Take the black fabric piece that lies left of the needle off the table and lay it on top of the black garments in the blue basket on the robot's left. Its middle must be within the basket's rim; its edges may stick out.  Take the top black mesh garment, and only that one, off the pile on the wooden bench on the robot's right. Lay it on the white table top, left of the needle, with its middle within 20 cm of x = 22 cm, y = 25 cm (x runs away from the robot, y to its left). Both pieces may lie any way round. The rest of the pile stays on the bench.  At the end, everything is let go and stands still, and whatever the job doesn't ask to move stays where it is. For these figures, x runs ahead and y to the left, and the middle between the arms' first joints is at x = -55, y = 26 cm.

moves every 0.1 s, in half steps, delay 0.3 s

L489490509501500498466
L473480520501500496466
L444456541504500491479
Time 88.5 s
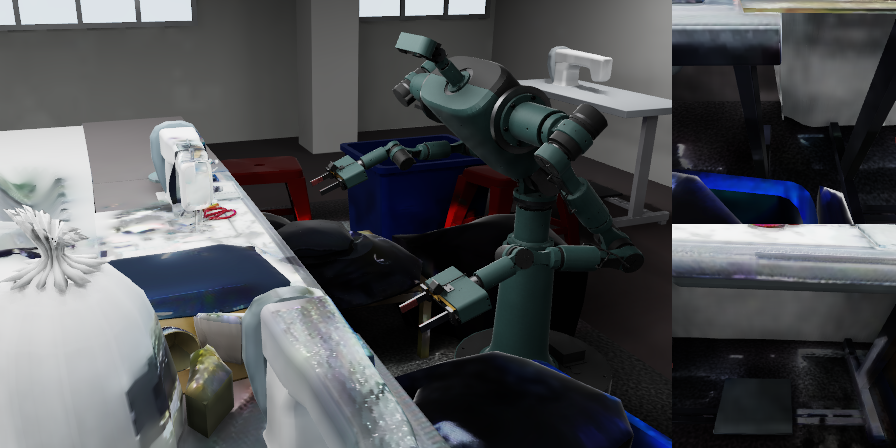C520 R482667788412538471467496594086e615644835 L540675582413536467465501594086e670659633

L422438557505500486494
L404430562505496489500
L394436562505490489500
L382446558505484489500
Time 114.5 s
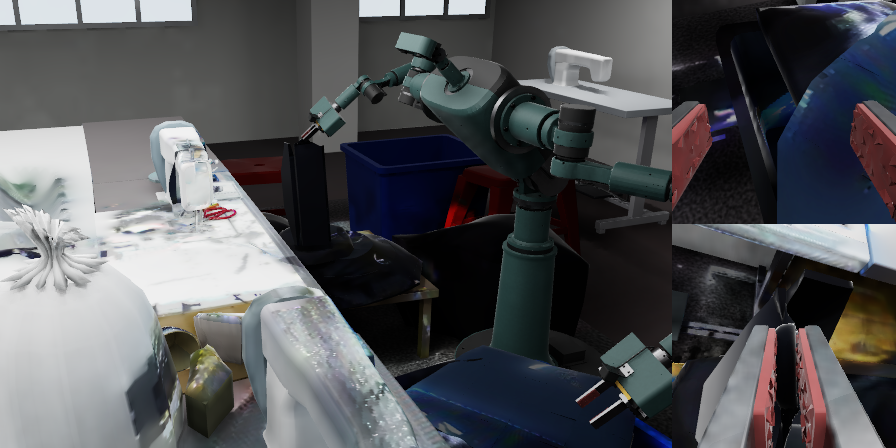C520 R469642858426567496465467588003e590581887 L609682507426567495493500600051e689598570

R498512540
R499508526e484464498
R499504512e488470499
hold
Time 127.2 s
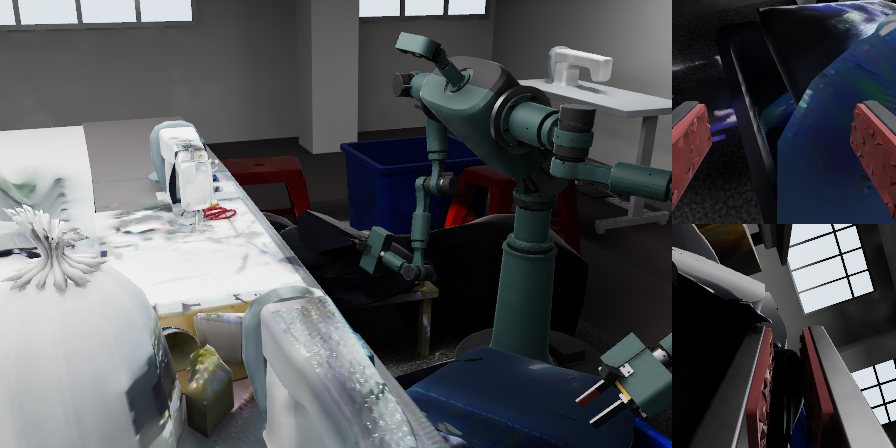C520 R515724828440487579532406510014e575667799 L609682507426567495493500600051e689598570

R501526498489500495500
R502528501489500495500
R502516501492500497500
hold
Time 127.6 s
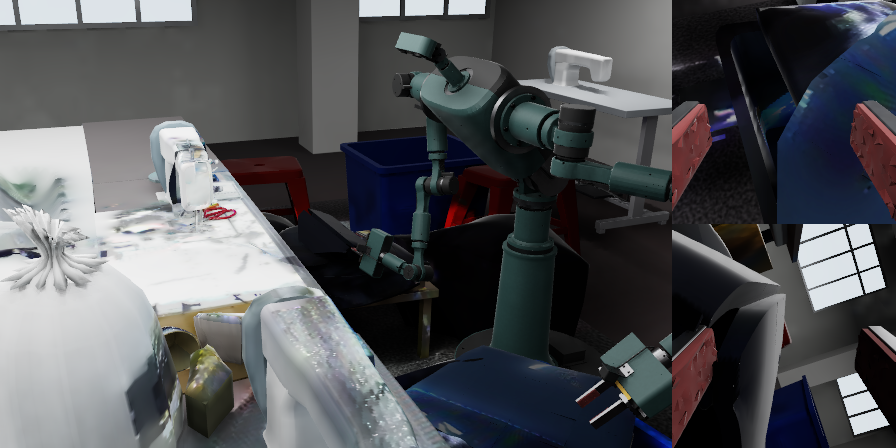C520 R515728827439493579530406515051e576667799 L609682507426567495493500600051e689598570

hold
hold
hold
R503504507500504500500
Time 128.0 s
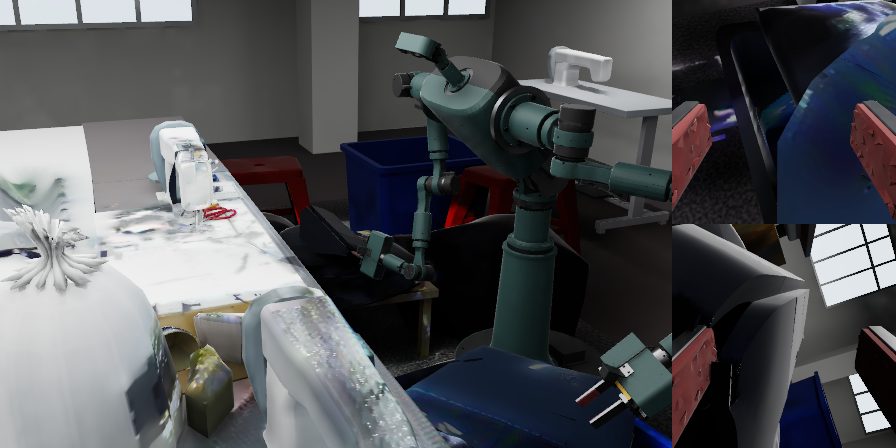C520 R515730827439498579528406519051e577667799 L609682507426567495493500600051e689598570

R506506512499506502500
R509510519496510502500
R511514525493512503500
R511512523493512503500
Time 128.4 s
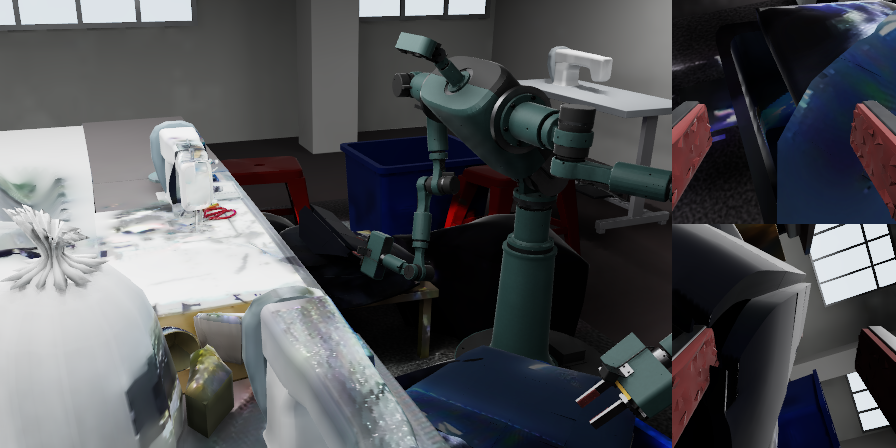C520 R516731828440498580528406518051e576667799 L609682507426567495493500600051e689598570

R510510520496510502500
R507508515497508500500
R503506510
R502500504499502502460
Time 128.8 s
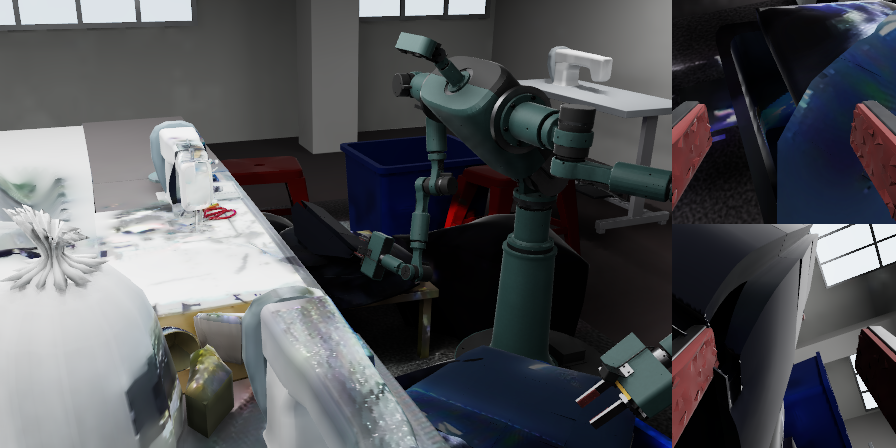C520 R518733832447500585531407520051e575667798 L609682507426567495493500600051e689598570

R502496501499500502460
R500496500500500500474
R502496501500500500492
hold
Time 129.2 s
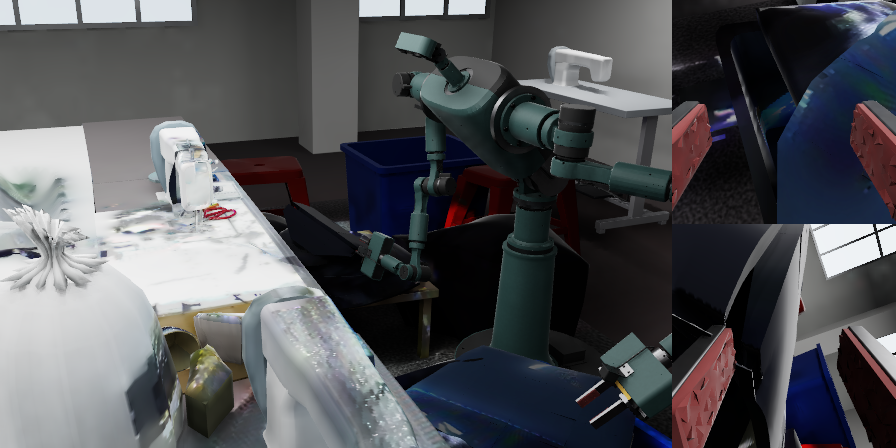C520 R518734834450501586533408520028e574667798 L609682507426567495493500600051e689598570

hold
hold
hold
hold
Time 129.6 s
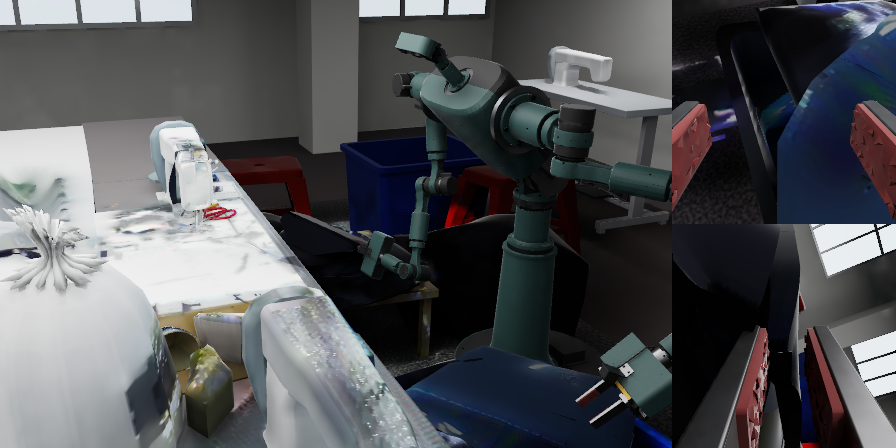C520 R519734834450501587533408520012e575667799 L609682507426567495493500600051e689598570

hold
hold
hold
R500498500500500500509
